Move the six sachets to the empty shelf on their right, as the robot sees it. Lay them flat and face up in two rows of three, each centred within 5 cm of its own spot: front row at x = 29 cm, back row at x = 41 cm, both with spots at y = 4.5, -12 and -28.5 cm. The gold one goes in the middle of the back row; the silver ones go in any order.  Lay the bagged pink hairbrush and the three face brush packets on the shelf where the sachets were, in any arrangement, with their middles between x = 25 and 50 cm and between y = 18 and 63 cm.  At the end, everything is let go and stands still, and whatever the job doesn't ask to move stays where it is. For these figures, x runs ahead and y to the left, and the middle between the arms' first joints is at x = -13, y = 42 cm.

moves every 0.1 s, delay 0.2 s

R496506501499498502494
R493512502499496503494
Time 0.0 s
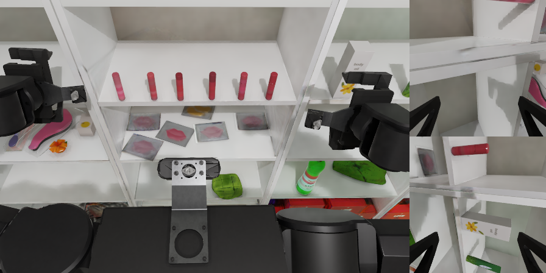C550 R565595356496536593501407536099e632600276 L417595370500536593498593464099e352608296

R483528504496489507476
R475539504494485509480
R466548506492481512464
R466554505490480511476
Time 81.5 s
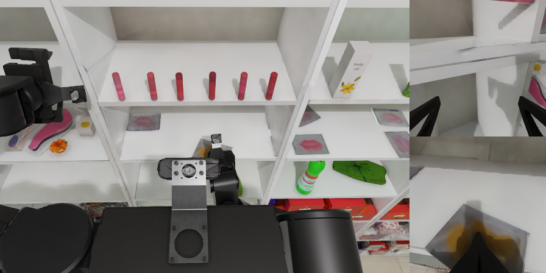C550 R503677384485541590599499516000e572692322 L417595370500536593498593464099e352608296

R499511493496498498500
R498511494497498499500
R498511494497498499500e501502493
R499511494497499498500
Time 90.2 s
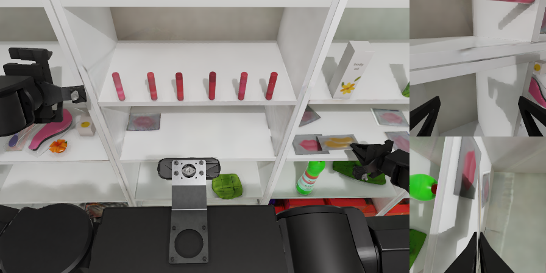C550 R610666386456537582483407533003e631594294 L417595370500536593498593464099e352608296

R529494554501504500498
R528498550500504501498
R528500548500505501498
R524506539499504501498
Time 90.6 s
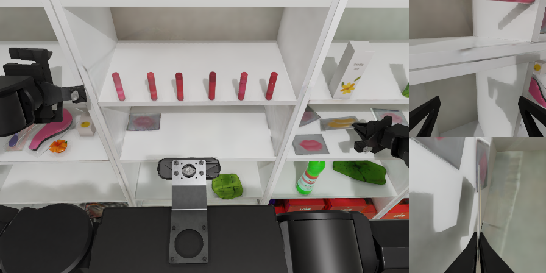C550 R618665406458542580480409537003e633613296 L417595370500536593498593464099e352608296

R520510531499503502498
R514513518498503501498
R509514510498502502498
R503515502495500500514
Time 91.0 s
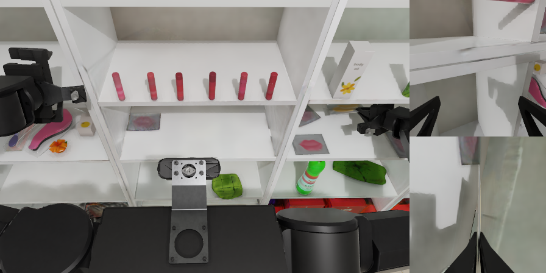C550 R626664420461542582480409537003e630626306 L417595370500536593498593464099e352608296

R501516500493501499505
R499520495489500496511
R500524492484499494506
R501519488486499495512
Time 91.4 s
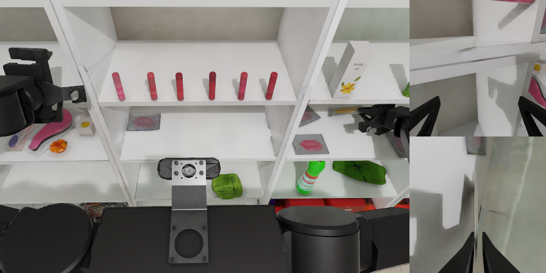C550 R629668421463548579479412544010e630627309 L417595370500536593498593464099e352608296

R502513486490499497508
R505511480493499498505
R509505478497500499500
R507504481
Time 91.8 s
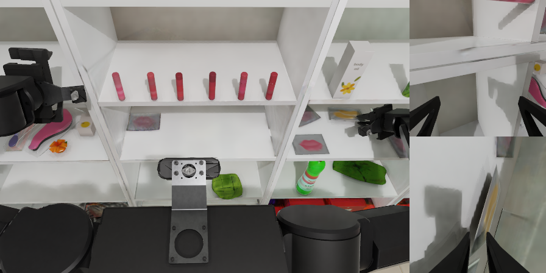C550 R630673416466563570473422557020e630624309 L417595370500536593498593464099e352608296

R504512484497500499500
R498511492
R497511494497499500500
R499509496
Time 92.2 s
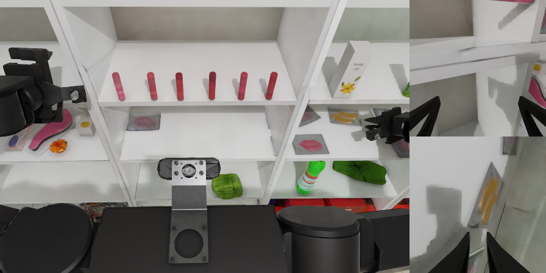C550 R633672411467563570473423557020e631621305 L417595370500536593498593464099e352608296

R499509496
R499508497
R499508497
R499507497
R499506498
R499505498
R500503499
